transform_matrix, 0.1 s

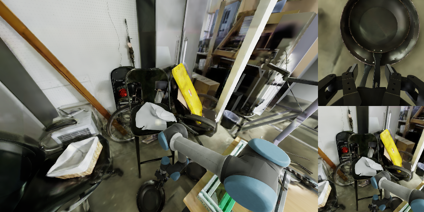R 382 204 200, -8 21 -97, 94 34 0, 51. Camera 82 478 1396, 65 -50 -57, -60 -80 2
matrix: -0.335 0.939 -0.080 0.382 0.914 0.344 0.215 0.204 0.229 -0.001 -0.973 0.200; gripper: 0.051

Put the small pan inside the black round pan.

matrix: -0.337 0.939 -0.074 0.367 0.917 0.345 0.200 0.213 0.213 0.000 -0.977 0.249
